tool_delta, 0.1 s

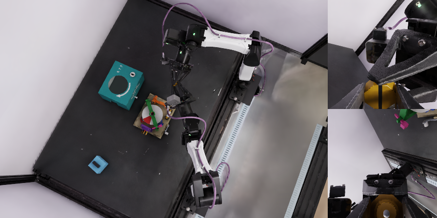R 56 1092 367, -28 49 -82, 59 77 26, 26. L 60 1094 349, -33 -7 94, 74 -64 21, 25. Camera 1369, 0 98 22, 100 0 0

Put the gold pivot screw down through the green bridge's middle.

R501500493500500500515 L500500500500500500475
